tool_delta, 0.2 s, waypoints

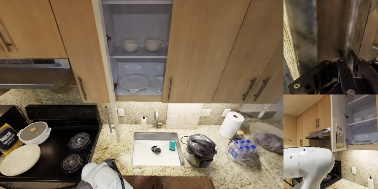R -404 1353 549, -20 53 82, 2 84 -54, 13. Camera 1273, 0 57 82, 100 0 0

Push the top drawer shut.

R500498502500500500514
